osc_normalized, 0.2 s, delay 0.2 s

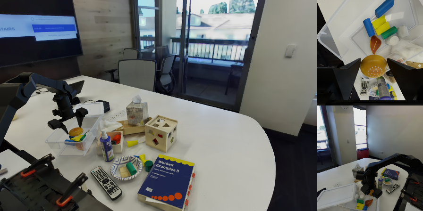R 422 235 143, 4 -6 -100, 99 -16 5, 62. Camera -10 -533 640, 79 44 -43, 48 -87 -1

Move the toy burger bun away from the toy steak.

[-0.122, -0.134, 0.016, 0.019, -0.013, -0.345, -0.30]
